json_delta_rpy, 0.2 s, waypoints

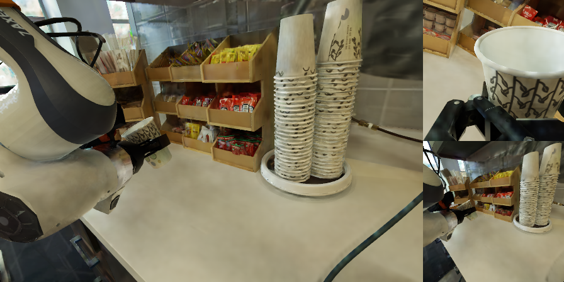R 467 -49 135, 83 52 -21, 56 -76 33, 72. Camera 206 -510 342, 67 63 -39, 65 -75 -11

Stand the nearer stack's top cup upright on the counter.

{"arm": {"position": {"x": 19.0, "y": 17.7, "z": -28.2}, "rotation": {"roll": 9.8, "pitch": 9.4, "yaw": -0.7}}}
